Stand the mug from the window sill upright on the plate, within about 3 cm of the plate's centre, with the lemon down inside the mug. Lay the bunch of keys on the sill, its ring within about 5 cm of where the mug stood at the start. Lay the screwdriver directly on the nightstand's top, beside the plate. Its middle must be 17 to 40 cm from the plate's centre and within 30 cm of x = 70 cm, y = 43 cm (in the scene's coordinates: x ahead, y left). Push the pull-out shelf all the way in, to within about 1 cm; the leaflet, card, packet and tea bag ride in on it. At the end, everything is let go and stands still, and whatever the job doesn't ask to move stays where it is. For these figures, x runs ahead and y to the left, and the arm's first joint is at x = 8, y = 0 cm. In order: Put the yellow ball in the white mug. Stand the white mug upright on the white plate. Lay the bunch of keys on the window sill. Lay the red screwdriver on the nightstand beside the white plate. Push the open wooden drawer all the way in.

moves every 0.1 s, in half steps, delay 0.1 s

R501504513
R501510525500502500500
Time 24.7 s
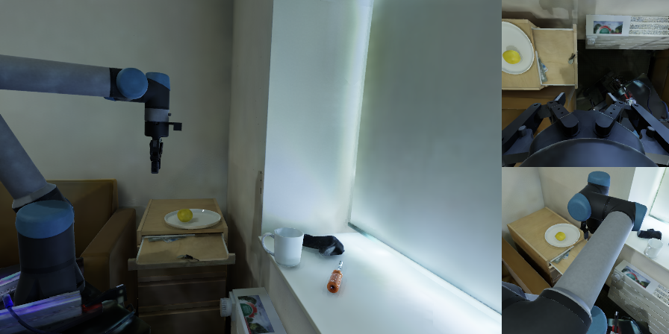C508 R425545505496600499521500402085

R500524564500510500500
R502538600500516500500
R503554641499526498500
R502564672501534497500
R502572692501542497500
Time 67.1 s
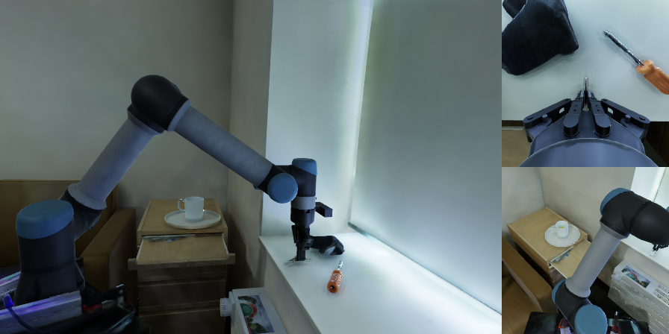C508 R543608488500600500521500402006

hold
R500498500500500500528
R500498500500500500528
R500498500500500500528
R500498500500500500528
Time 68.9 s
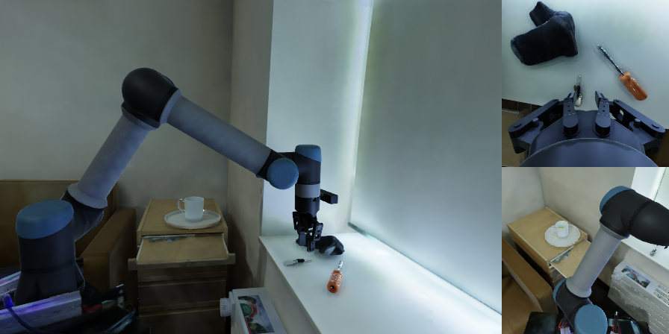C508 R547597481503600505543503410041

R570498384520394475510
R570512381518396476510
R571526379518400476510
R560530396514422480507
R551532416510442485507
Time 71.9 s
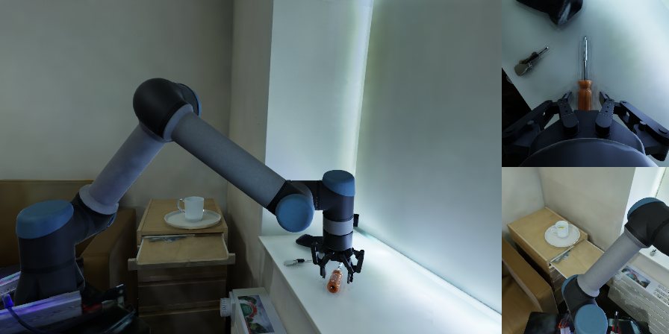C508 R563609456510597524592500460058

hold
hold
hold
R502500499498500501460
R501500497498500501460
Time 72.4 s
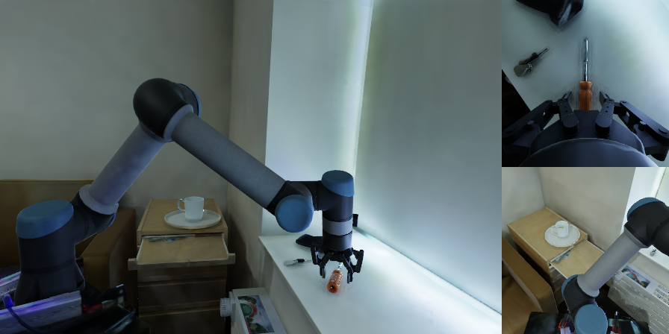C508 R563609456510597524592500460058

R501500497498500501460
hold
R499498498500500500460
R500498500501500502472
R498498501501500502473
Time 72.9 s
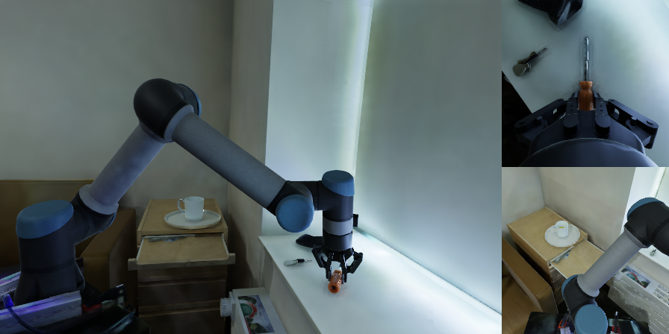C508 R563609456510597523592500460027

R500498500501500502473
hold
hold
hold
hold
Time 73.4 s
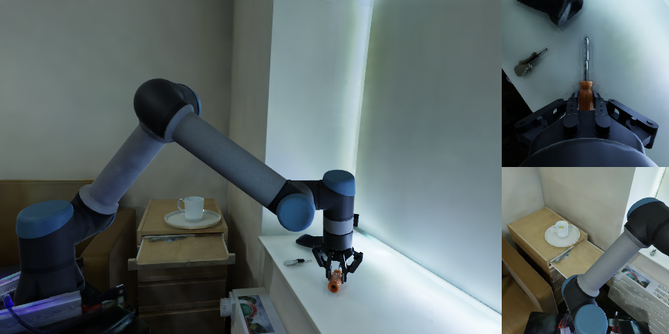C508 R563609456509597524592501460027

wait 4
R499486498
R500472500
R495432503
R491394505
R460374523
R431368540
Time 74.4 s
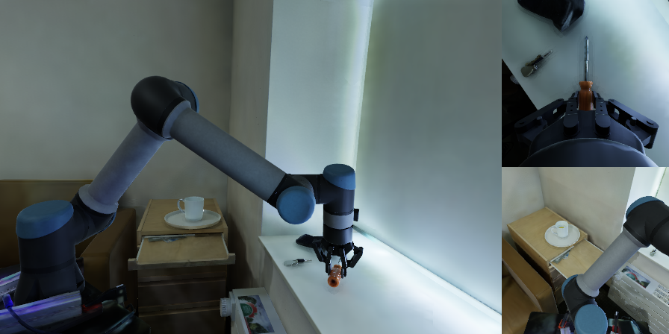C508 R562603456509597524592501460027

R388392566
R353420586
R327446601
R313462607
R306472611499502498490
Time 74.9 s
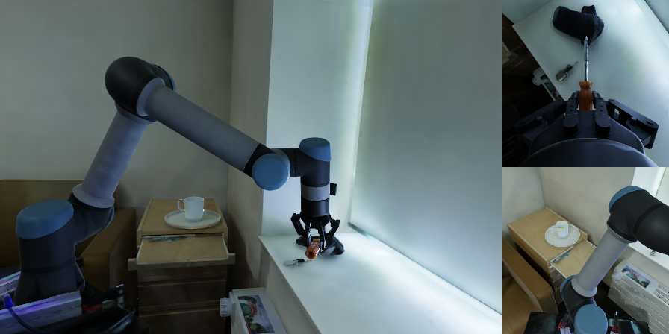C508 R543588467509597524592501460027

R304476612
R304478617
R306480620
R308480624
R312482626
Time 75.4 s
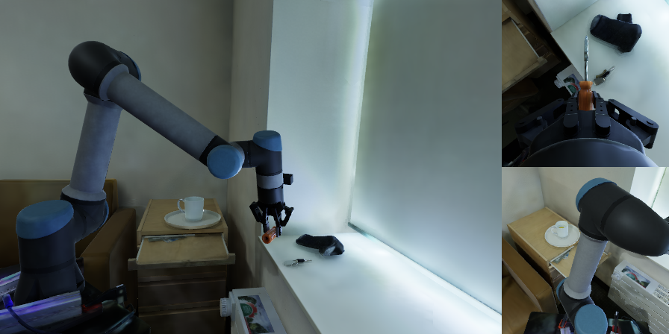C508 R517585482509597524591501459027

R315484631501502497490
R318484637
R323486641
R326486646
R330486650499502498490
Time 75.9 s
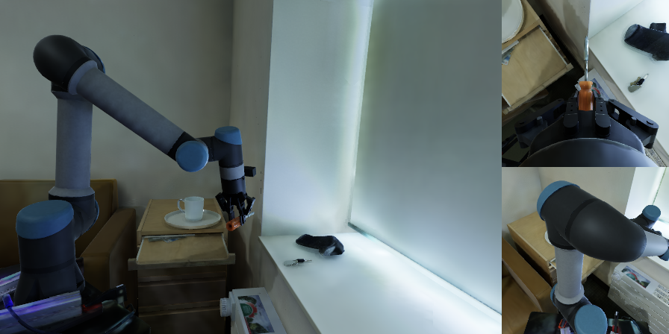C508 R489583502509597524591501458027

R333486655
R338488660
R343488664501502497490
R347490668
R350490673501504497490
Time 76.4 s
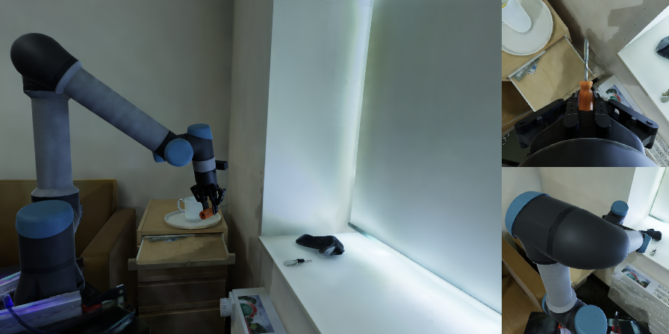C508 R463582528510597523591501457027

R355492678
R360492682
R366492685
R371492689
R376494693
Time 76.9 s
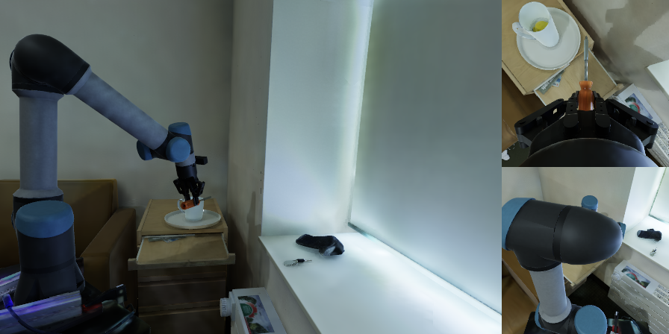C508 R444581552510597523590501456027

R377494695501502497490
R378494697
R378496697
R378496697
R377498695500502500490
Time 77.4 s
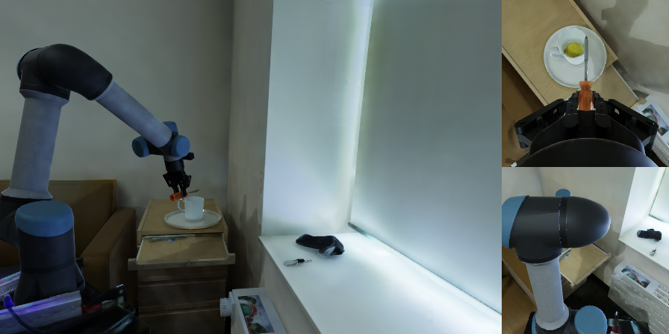C508 R427580581511597523590500455027

R377498695
R377498695
R378502694
R377508692500502500490
R383538682
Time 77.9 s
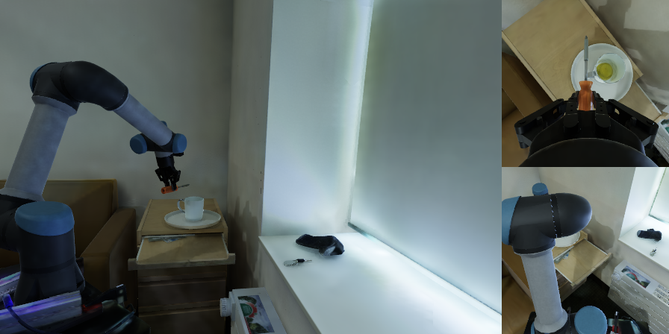C508 R409580610511597523589500455027

R387566673
R408614641
R426652612
R449670573
R468676544
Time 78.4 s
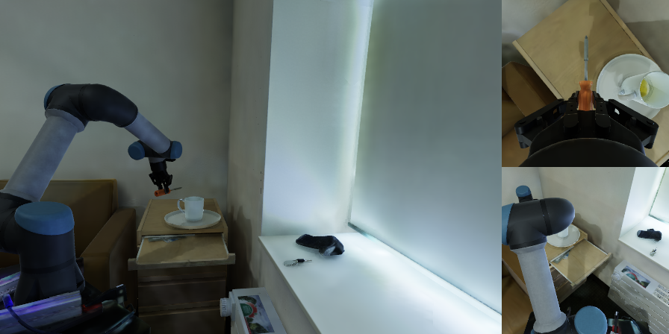C508 R395592634511597522589500454027

R482646524
R489616513
R494580506
R495554503
R496532500
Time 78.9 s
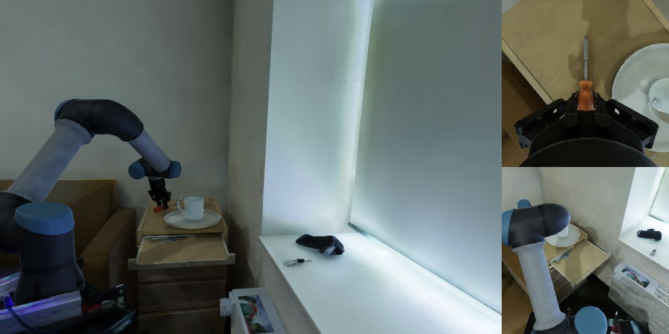C508 R392613638511597522589500454027

R496518500
R496508500
R496504500
R496502500
R496502500
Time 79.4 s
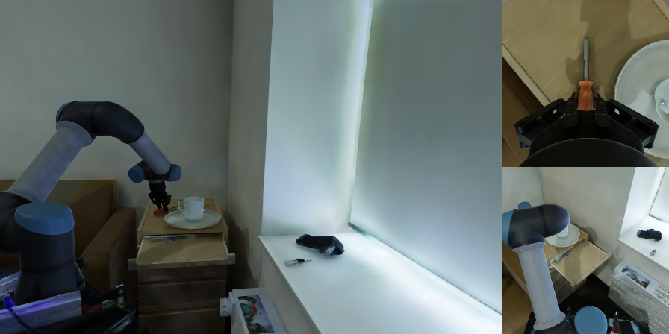C508 R392616638511597522589500454027

R496502500
hold
hold
R499502498500500500519
R499502498500500500519
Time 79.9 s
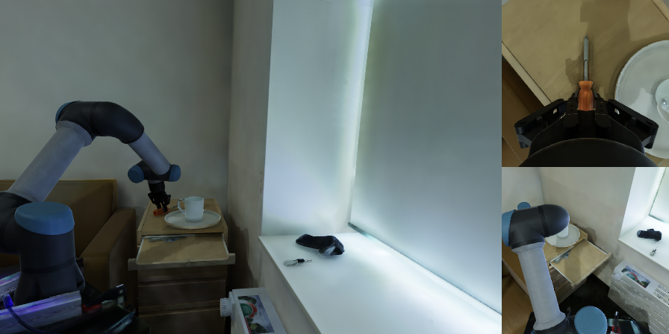C508 R392616638512597523589500454027

R501502497500500500519
R501500497500500500519
R502500499500500500513
hold
R501496502
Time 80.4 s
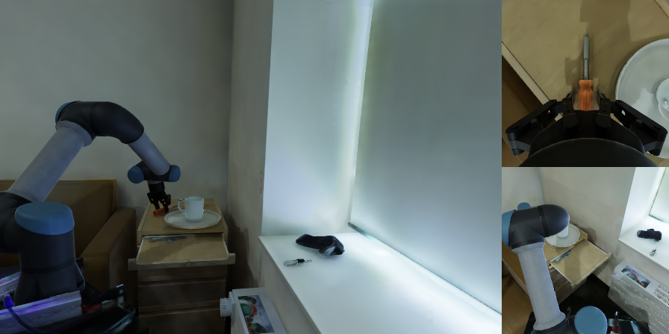C508 R391616638512597523589500454046

R501496502
R501496502
R501496502
R501496502
R501496502
R501496502
R501496502
R501496502
R501482502
R501466502
R501422502
R502384499
R505344481500498500495
R511316464500496500495
R525326419500490500491
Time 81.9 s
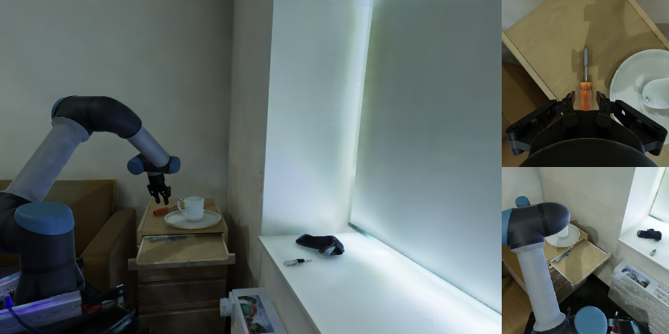C508 R392603638512596524589500454046

R537344380500486500491
R552392337500482500491
R560434307500478500491
R565468288503476501491
R567488279503474501491
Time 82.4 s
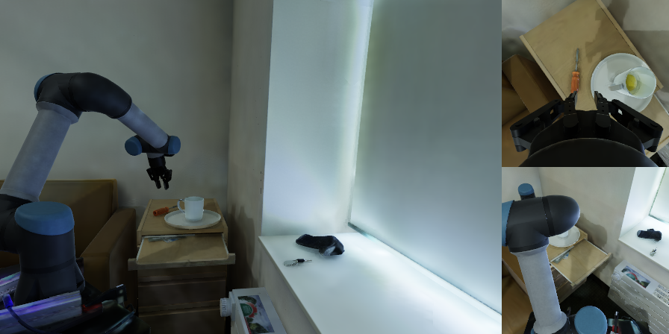C508 R398582621510596525592500461034

R569500274504470500491
R568504272504468500491
R569508271506466499490
R568508272506466499491
R568510272506466499490
